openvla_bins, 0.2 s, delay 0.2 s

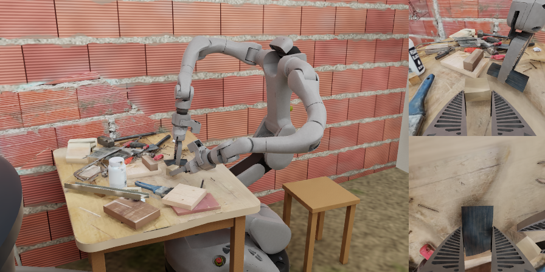R -134 117 1928, -13 94 30, 18 32 -93, 60. L -126 161 1818, -66 30 69, 64 -26 72, 56. Camera 816, 0 -94 -34

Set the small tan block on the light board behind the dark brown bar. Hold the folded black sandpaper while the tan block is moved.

128 129 130 129 136 132 114 121 123 127 127 130 127 94
